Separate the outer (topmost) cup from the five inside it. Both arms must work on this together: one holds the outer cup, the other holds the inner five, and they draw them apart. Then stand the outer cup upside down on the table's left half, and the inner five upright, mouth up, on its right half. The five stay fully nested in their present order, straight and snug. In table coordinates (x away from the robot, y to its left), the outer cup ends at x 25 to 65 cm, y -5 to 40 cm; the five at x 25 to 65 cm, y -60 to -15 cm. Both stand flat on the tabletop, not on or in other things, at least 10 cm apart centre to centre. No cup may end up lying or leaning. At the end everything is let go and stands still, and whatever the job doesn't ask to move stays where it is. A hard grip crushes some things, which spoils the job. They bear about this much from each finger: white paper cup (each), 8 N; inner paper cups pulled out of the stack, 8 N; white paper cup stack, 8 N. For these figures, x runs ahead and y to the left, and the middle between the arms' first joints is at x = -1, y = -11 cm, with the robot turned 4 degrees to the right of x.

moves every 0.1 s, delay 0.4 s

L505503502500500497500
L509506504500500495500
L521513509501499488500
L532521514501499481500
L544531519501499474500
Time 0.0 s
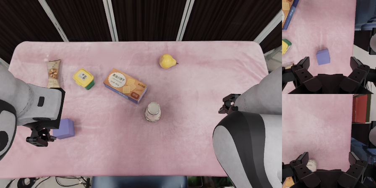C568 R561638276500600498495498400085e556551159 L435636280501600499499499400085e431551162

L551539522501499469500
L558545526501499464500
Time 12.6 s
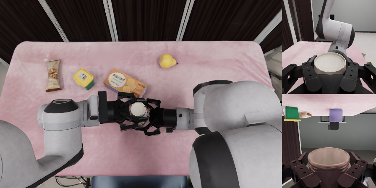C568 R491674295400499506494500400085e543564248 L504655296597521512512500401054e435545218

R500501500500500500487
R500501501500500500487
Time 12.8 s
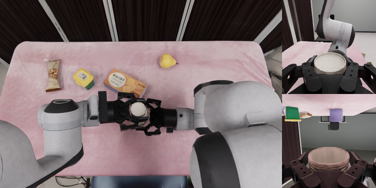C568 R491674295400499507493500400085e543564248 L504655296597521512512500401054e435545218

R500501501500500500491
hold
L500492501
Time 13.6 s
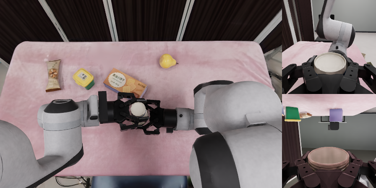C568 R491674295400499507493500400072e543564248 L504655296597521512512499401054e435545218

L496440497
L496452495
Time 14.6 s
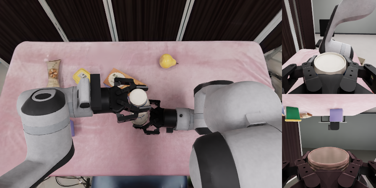C568 R491674295400499507493500400072e543564248 L505630298597520512512500401054e425543198

L498497498
L499498499
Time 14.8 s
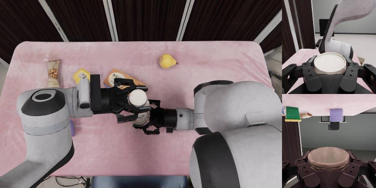C568 R491674295400499507493500400072e543564248 L505631297597521512512500401054e425543198

hold
hold
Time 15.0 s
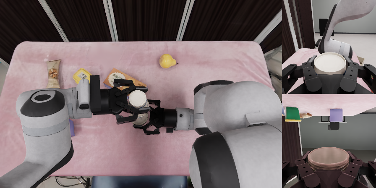C568 R491674295400499507493500400072e543564248 L504630296597521512512500401054e425543197

hold
hold
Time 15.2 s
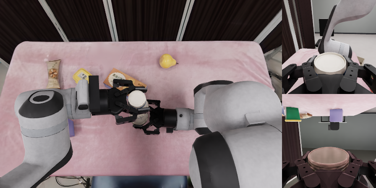C568 R491674295400499507493500400072e543564248 L504630296597521512512500401054e424543196

hold
hold
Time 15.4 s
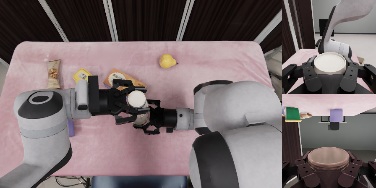C568 R491675295400499507493500400072e543564248 L504630296597521512512500401054e424543196

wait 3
R503500499496500500500 L498501499
R505500499492500500500 L495501497500499500500
R511499499481500501500 L488501493500498500500
R517499500472500502500 L481500488500497500500
R526499501460500503500 L473502482500496500500
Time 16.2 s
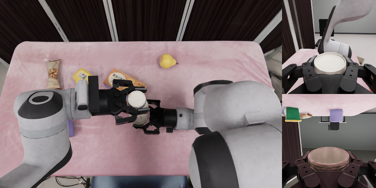C568 R491675295400499507493500400072e543564248 L504630296597521512512500401054e424543196

R532498502451500503500 L467503477501495499500
R536497503442500504500 L463510473501494499500
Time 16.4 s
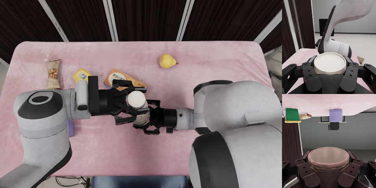C568 R491675295400499506494493400072e543564249 L503630296597521512513500401054e424543196

R538496504435501505500 L460517471501493498500
R537495503429501506500 L459528470502493498500
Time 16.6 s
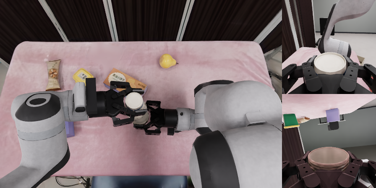C568 R493675295400500506494476403072e544564249 L500632294597522513514500401054e423543193

R536495502427501507500 L459535469503493498500
R526495501446500506500 L472526477503495498500
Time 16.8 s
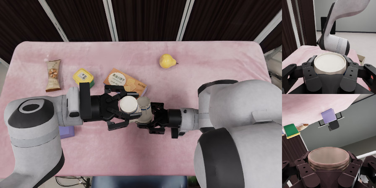C568 R498676295400501506494450414072e547564249 L495633291596523516516499401054e422544189

R525495501443500506500 L474530479503496498500
R524496501440500506500 L474535480504496498500
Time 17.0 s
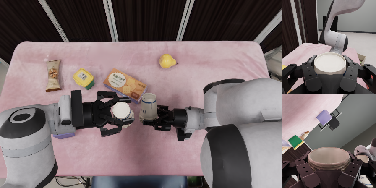C568 R503676295400502506495423437072e549564250 L489637288595523519520498402054e420545186

R520496501450500506500 L480527486504497498500
R521498501444501506500 L480536487503497497500
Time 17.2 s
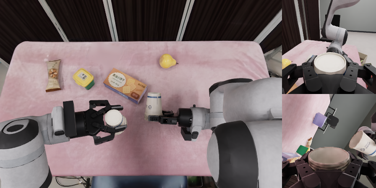C568 R508675296400502507496406466072e551565250 L483644284594524523524497403054e419545184

R522500501436501506500 L481543487503498497500
R520504500430501507500 L482554490503499497500
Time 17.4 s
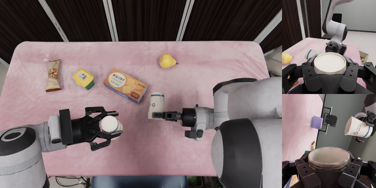C568 R510675296400502506498400494072e553565250 L480648281594525525526498403054e419545185

R517508501427501507500 L484563493503499498500
R512512501431501507500 L488566499502499498500
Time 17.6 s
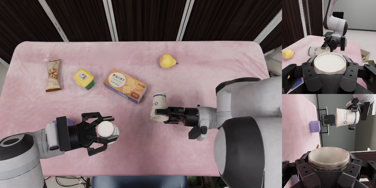C568 R513675296400502506499402519072e554565251 L477653278593525527528498404054e419545187

R508515500436500507500 L491568507502498499500
R505517500445500507500 L493566511503498499500
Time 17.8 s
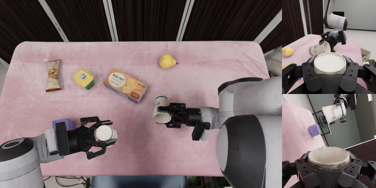C568 R515676296400502506501415552072e555566252 L474660276593524527529499404054e420544195

R503518500452500507500 L494565512503499500500
R503517501464500506500 L496558512503500500500
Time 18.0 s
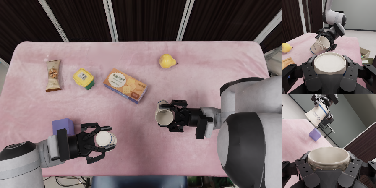C568 R517678296400503507504439579072e555567253 L473668272594523527528498404054e424544208

R503515502474501505500 L497552512503500500500
R503510503484501504500 L497539512504499500500
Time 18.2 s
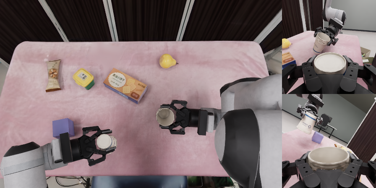C568 R518681296400503506505466594072e555570255 L472676272593522528529497404054e428547223

R503506504491501504500 L496529512504498499500
R503502504496502503500 L496518511505497499500
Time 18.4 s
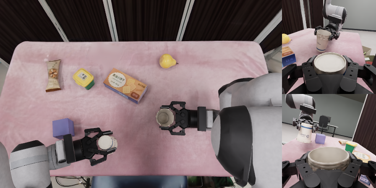C568 R518685296400503505505486599072e555572257 L472684272593523527529497404054e432552236

R503502503497502502500 L496510511505497499500
R503502503498502502500 L496505511505497499500
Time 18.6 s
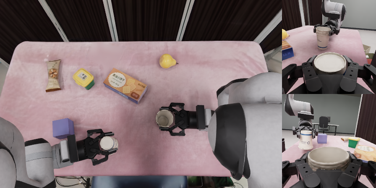C568 R518687295400503505505496600072e555574259 L472690272594524526527496404054e435557244

R503502503 L497502511505497499500
R503501502 L497501511506497499500
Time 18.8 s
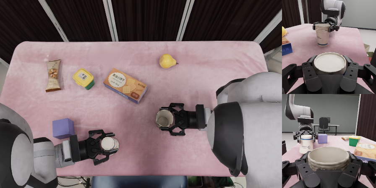C568 R518687296400502505505498600072e555575260 L472693272594524525527496404054e436561249

R503501502 L498501511505497499500
R502501502 L498502509504497499500
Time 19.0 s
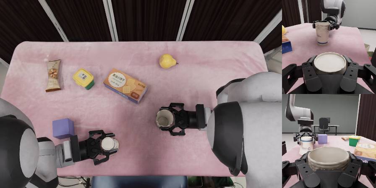C568 R518687296400502505505499600072e555575260 L472694272594524525527496404054e436562250

R502502502 L498503505503498500500
R501502502 L499503502
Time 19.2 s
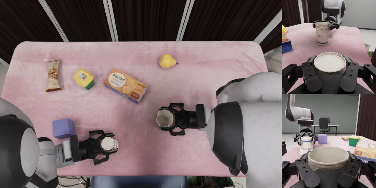C568 R518687296400501505505499600072e556575260 L472694273594523526527497404054e436562250

R501502501
R501502501
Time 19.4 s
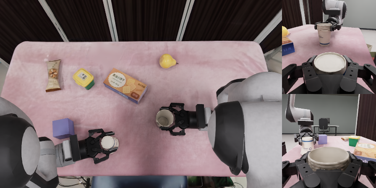C568 R518687296400500506506500600072e556576260 L472694275593522528529499404054e436563251

R501502501
R501502501
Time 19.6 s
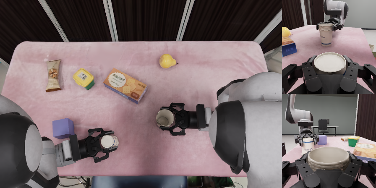C568 R518687296400499506506500600072e557576261 L471695275593522529530500405054e436563252

R501502500
R501502500
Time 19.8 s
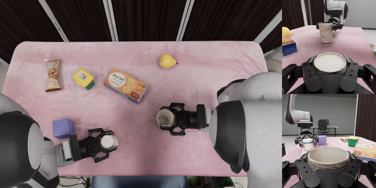C568 R518687296400499506506500600072e557576261 L471695275593521529530500405054e436564252

R500502500
R500502500
R500502500
R501502500500500499513 L500499500499500500531
R502502500500500499513 L500499500499500500531
R503501500500500500510 L499499500499500500528
R502495500 L499499500499500500519
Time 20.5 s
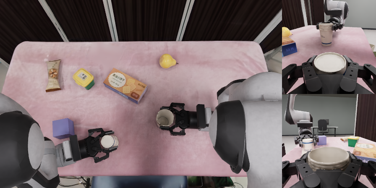C568 R518687296400499506506500600074e557576261 L471695275593521529530500405055e436564252

R502486501 L495496498499500500510
R501479501 L491493497
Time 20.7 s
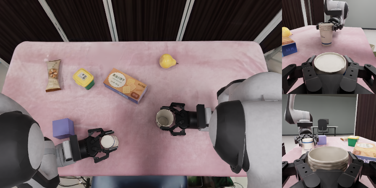C568 R519689296400501507507501600084e557577261 L471695275593521529530500405066e436564252

R502468501502499502500 L483487494
R502457500502499502500 L475480491
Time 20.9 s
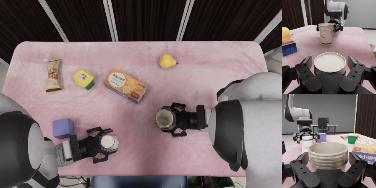C568 R519691296400502507507502600085e557578262 L471695275593521529530500405083e436564252

R511450498502499502500 L468473488
R519446494501498502500 L465468486
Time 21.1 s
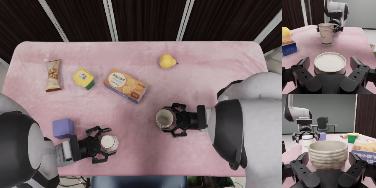C568 R520691296400502507507502600085e557578262 L471695275593521530530500405085e436564252

R528452490501498503500 L466466486
R534459488501499503500 L469467486
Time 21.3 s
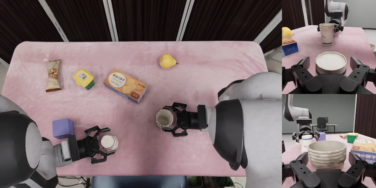C568 R521690297400502508508501600085e557577261 L469694275593522529530501405084e434563251

R530468487501499504500 L476473487
R524474488500499504500 L483478489
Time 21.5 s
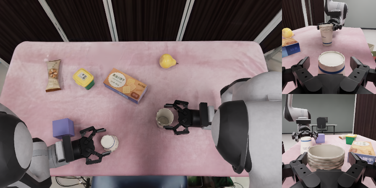C568 R523686298400503507507501600085e558574259 L463691274593521529530501405084e431560248

R511478489500498504500 L491486490
R502479491501497504500 L496491491
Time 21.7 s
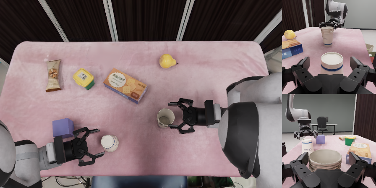C568 R529682298400503507507500600085e561572257 L458686272593521530530501405084e428557244

R496480493501496504500 L499495492
R495480493501496503500 L500497492
